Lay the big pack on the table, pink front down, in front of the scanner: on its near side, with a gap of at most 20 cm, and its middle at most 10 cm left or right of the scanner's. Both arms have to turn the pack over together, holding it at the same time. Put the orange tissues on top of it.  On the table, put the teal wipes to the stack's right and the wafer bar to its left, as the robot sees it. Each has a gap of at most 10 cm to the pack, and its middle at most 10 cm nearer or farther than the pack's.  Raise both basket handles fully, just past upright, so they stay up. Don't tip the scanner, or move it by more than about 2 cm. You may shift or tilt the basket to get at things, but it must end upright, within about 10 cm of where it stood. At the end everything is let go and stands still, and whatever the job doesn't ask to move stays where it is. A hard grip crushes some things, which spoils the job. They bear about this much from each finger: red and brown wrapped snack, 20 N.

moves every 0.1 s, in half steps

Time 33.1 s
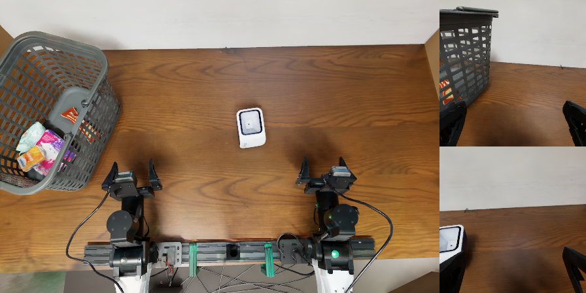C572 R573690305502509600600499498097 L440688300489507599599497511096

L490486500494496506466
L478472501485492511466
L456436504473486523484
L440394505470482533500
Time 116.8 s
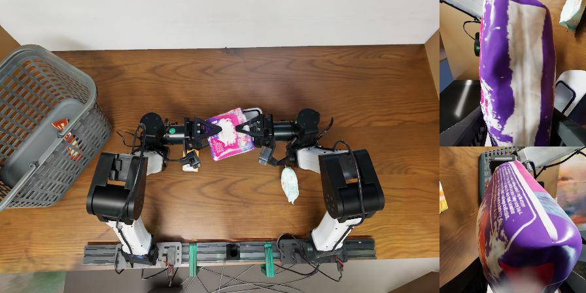C572 R511688323400501497499400502049 L500690322600501504499600495050

R498502492500498500495 L500492502504498498505
R498502492500498500505 L500492502
R498502492 L500494502
R498506494
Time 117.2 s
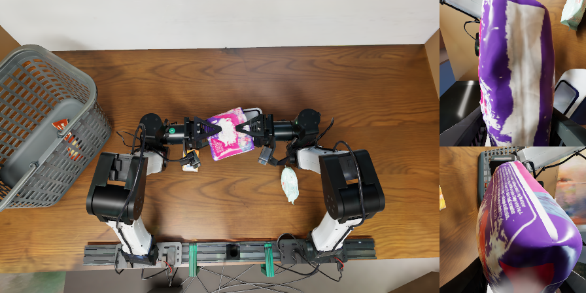C572 R511687323400500497500400500049 L500689322600500504500600497049

R498508494
R498506494490498500500 L500498502494500500500
R498508494484498499500 L500500502486500499500
R498508494466498498500 L500500502470500499500
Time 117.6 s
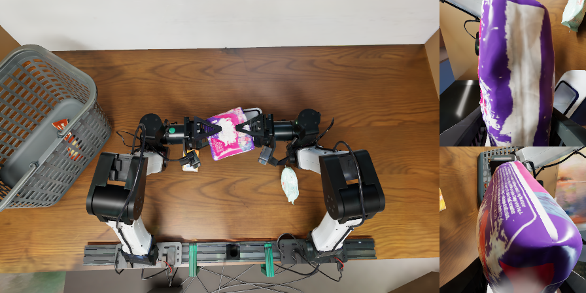C572 R511687323400500497500400503049 L500689322600500504500600494049

R498508494450498498500 L500500502456500498500
R498506494428498497500 L500500502434500497500
R498504494412496496500 L500500502418500496500
R498502494394496495500 L500502502398500495500
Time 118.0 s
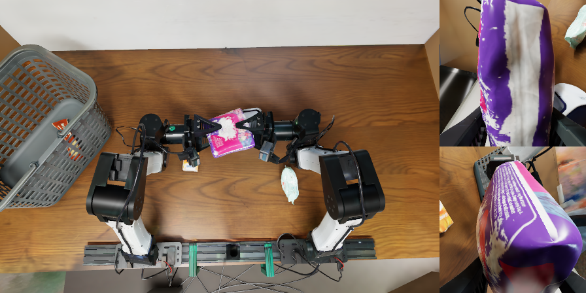C572 R511687323400500498499406533049 L500689322600500504501593464049

R498502496380496495500 L500502502384498495500
R498498498364496494500 L500502504368498494500
R498496498354496493500 L500502504358498494500
R498494500344496493500 L500502506346498493500
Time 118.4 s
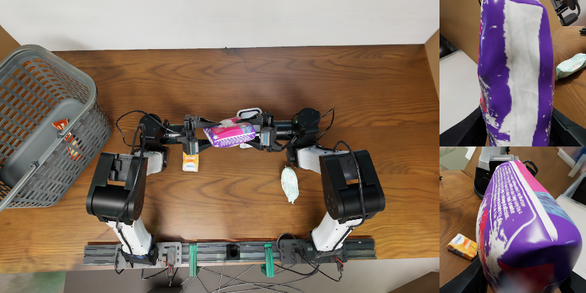C572 R511688323400501498498436577049 L500689322600500503503562421049

R498492502338496495500 L500504506342498493500
R498490504336496495500 L500504506338496495500
R498492506332496494500 L500508506334496495500
R498492510334498495500 L500508506338496495500
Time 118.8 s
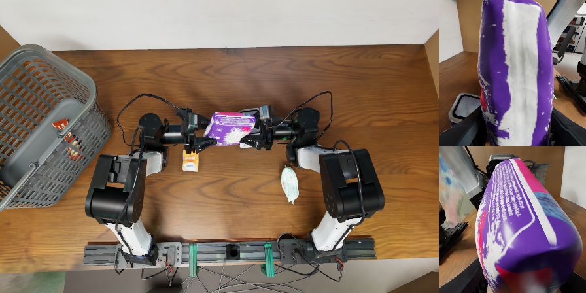C572 R511689323400501496497520598049 L500688322600500504504479402049

R497494512338498493500 L500510506340498493500
R497494514346498493500 L500512506348498493500
R497494514356500494500 L500514504354498493500
R497500512368502494500 L500518502366502496500
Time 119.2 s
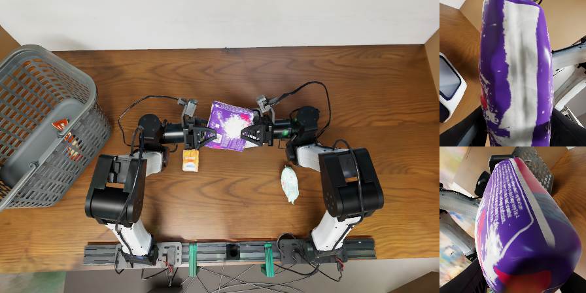C572 R511688323400500494497580560049 L500687323600499506503419441049

R497500514378502494500 L500520500378502496500
R497500514398502495500 L500516498398502495500
R497496516414504496500 L500512498416502496500
R497498516436504497500 L500512496436504497500
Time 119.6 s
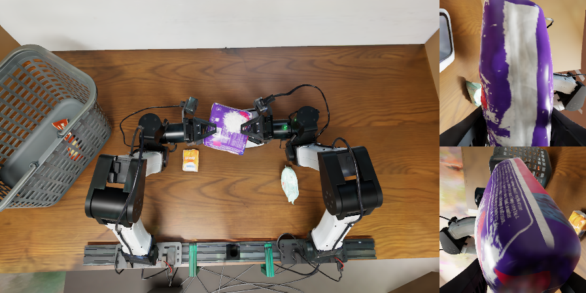C572 R511689323400500494499598518049 L500688323600500508501402483049

R497500514454504498500 L500514494454504498500
R497500514472504499500 L500514494470506501500
R497500514484504499500 L500514492484506501500
R497500514492504500500 L500514492492506502500
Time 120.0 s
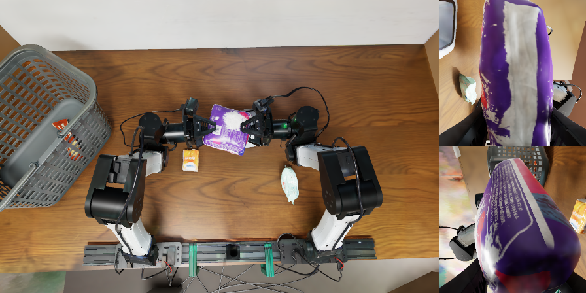C572 R511689323400500493500600500049 L500688324600500509500400501049

R497498514 L500512492496506500500
R497498514 L500512492496506500500
R497498512 L500512492496506502500
R499500512 L500514492496506502500
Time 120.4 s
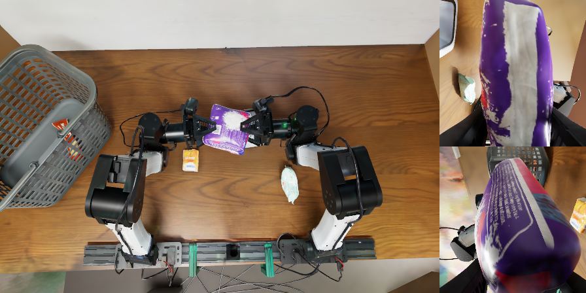C572 R511689323400500493500600498049 L500688324600500509500400503049

R499500512 L500512492498506502500
R499496512 L500508492502506500500
R500496510 L500508492502506500500
R500496510 L500508492502506500500
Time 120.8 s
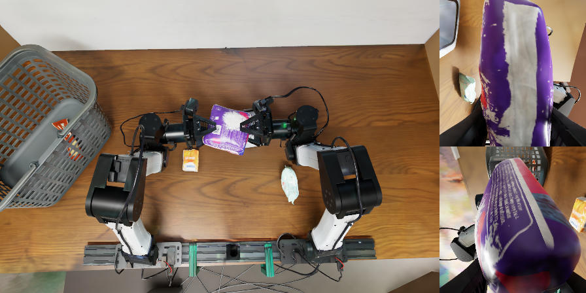C572 R511690323400500493500600497049 L500689324600500509500400504049

R500494510 L500506492
R500494510 L500506492
R500494510 L500504492
R500494510 L502504492
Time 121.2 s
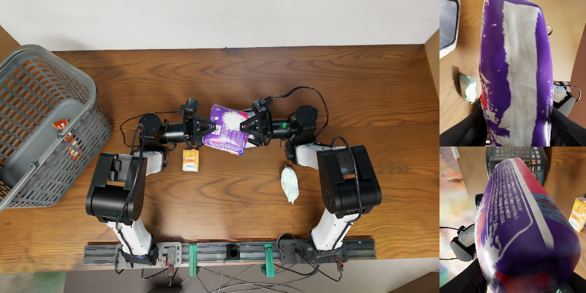C572 R511690323400500493500600498049 L500689324600500509500400503049

R500492510 L502504492
R502494510 L502504492
R502494510 L502504492
R502494510 L502504492
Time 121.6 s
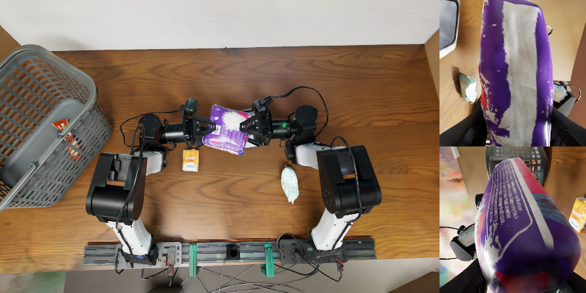C572 R511690323400500493500600498049 L500689324600500509500400503049

R500494508 L502504494
R500494508 L502504494
R500494508 L502504494
R500494508 L502504494
R500494508 L502504494
R500494508 L502504494
R500494506 L502504494
R500494506 L502504494
R500496506 L502504494
R500496506 L502504494
R500496506 L502504494
